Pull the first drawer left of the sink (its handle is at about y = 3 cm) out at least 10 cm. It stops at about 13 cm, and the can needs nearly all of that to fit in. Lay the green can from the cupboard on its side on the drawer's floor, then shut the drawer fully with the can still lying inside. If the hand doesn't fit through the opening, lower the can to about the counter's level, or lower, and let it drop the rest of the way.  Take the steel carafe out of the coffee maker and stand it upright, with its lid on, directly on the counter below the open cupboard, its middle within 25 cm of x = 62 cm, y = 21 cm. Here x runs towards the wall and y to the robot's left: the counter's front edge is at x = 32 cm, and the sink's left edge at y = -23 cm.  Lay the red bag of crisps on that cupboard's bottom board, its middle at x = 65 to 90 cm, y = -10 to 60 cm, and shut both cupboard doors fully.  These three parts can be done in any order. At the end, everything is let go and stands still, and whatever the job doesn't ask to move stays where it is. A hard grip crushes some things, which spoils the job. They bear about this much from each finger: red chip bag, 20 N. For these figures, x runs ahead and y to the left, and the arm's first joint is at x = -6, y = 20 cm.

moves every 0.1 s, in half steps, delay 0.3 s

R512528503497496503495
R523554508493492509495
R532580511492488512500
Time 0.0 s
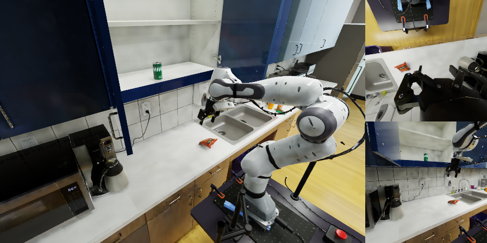C531 R537642475483598502416486447088e621573378

R526572511492490512500
R525576509492488514500
R523578508493486517500
R525586509493486519500
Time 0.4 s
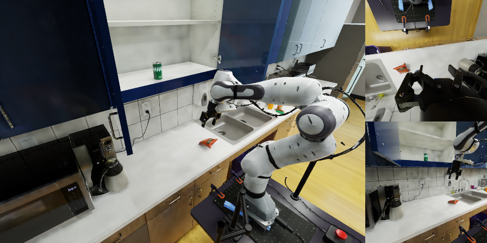C531 R541648476481598498418483445083e622573379

R519570505493488517500
R519572505493488517491
R519574507493488517491
R524584511493486519493
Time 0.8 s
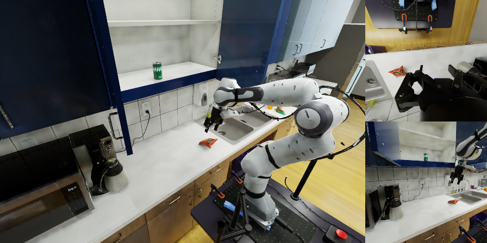C531 R546660478476597493423476441083e623572382

R518570509494490515500
R520572510494490515496
R520576512494488515500
R523584513493486517500
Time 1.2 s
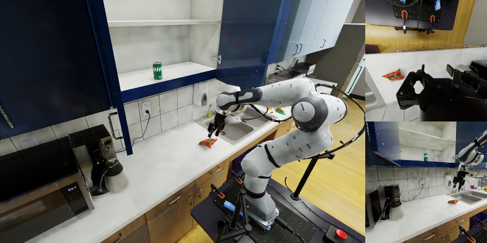C531 R551670479471595487428469438074e622570387

R518570511494490515500
R522574512494490515495
R521578514494488515495
R527586516494488515500
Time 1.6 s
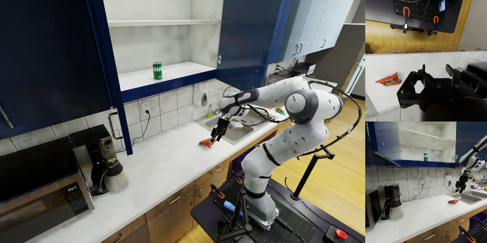C531 R555681480466592481434462435069e621568394

R522572517495490511500
R526574520493490509500
R527576524493490510500
R532584528492490512500
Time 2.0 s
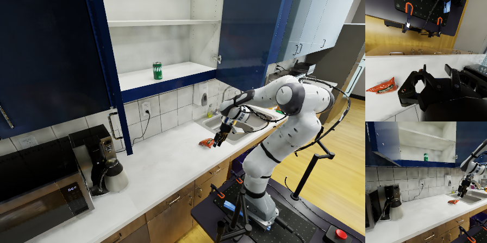C531 R559692481460588474441454434064e617566404

R530572527495492509500
R536576527494490507492
R537576525492490508492
R539584525489490511494
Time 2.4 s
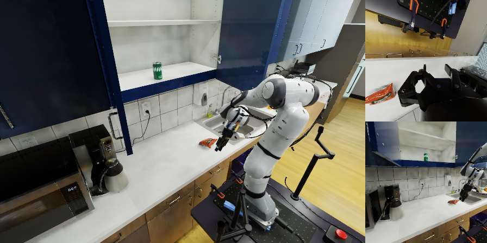C531 R562703482456584469447448433064e608566416

R535570522490492507500
R543576524488494507500
R545580525487496509500
R546584527487498511500
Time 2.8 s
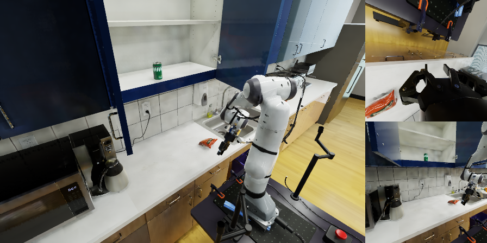C531 R567713484452580465452442434056e593568430

R539572523489498509500
R539574523487500511493
R537576523486502513493
R541580526484506514495
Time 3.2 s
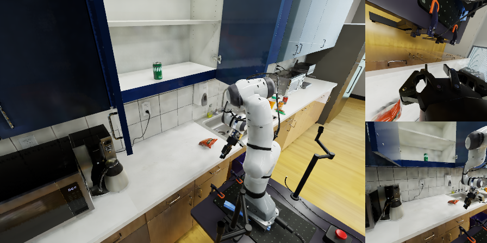C531 R573723486450576459455437437056e580577446

R533566524489504511500
R537570523486508513500
R537572525484510512500
R540576528482512514500
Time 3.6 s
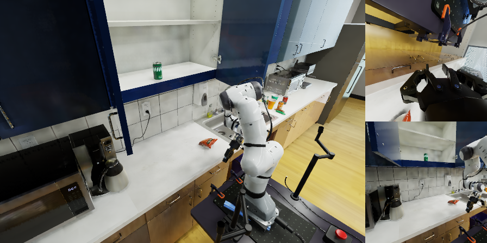C531 R579734488447571454457431442049e576588460

R533564524486510513500
R537568525486512513495
R539570525484514512495
R544574529480516513500
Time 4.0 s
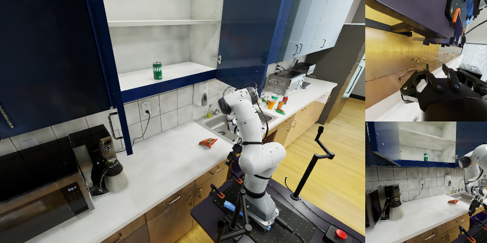C531 R586744490442565451458424450049e578601472

R534560526482516512500
R538564527480518511500
R540566528478520511500
R543572531476524510500
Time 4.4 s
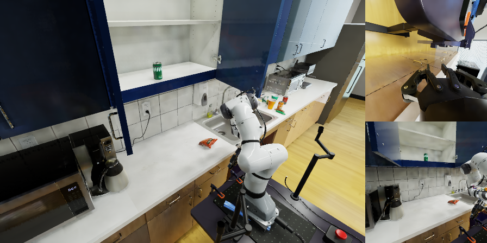C531 R592753492437558449459419458044e585615481

R534560528481520509500
R536564529478522511500
R537566531476524512500
R538570535473526513500
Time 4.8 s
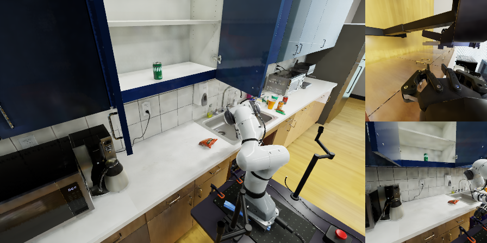C531 R599763494430551450459414470044e594629486

R531574538474532520500
R524576542475538524500
R496562543479544530495
R473546544482546534495
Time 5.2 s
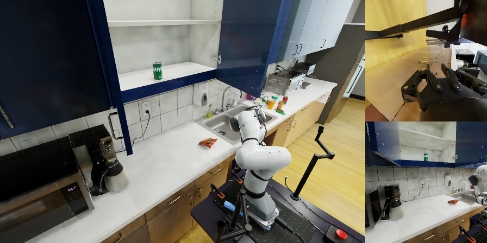C531 R605772497423543452460410483044e606644487

R442518544490544537500
R421496544496542538500e558542472
R410480541500540537500e543516481
R405470542501540535500
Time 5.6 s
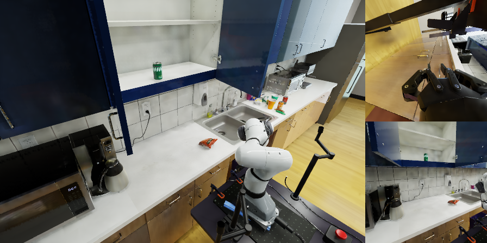C531 R605781501410527467471404499039e620660484

R429474532501534527500
R431480522499526518500
R436484515499520512500
R438488514500516508500
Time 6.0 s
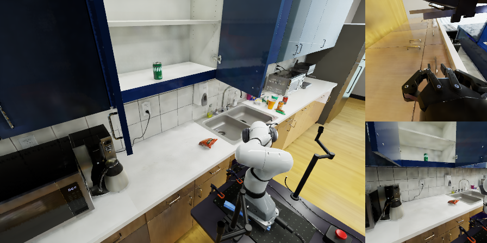C531 R592780507402510485490401502039e626665481

R450492509501512504500
R457496505500508500500e501480504
R464498502e500478506
R468496504
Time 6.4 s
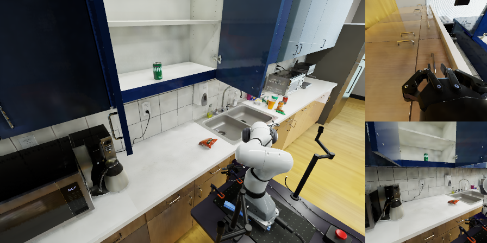C531 R582779510400502493498400503039e626666481

R475492501
R479490500
R481490501
R479490500
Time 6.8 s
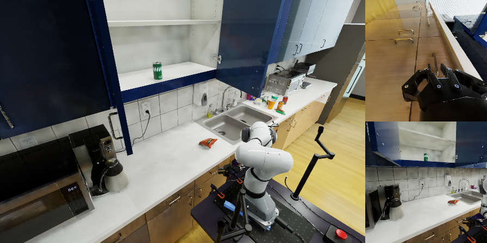C531 R577780510400501494499400503039e625666481

R479490502
R483490501501504496461
R487490501499504496461
R492490500499504496464
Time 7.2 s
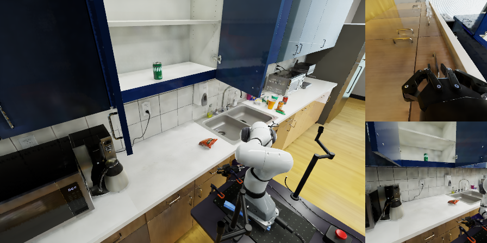C531 R574780511400500495499400503039e624666481

R494490498499504496474
R496494499499504496484
R496500499499504496491
R496500499501502496490
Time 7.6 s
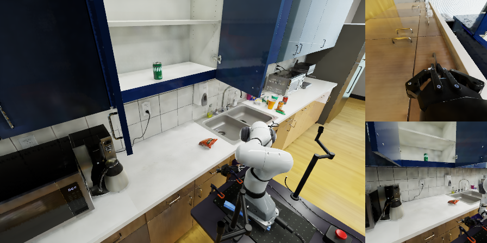C531 R573779511400500494500400503013e624666481

R496500499501502496490
R496500499
R496500499
R496500499
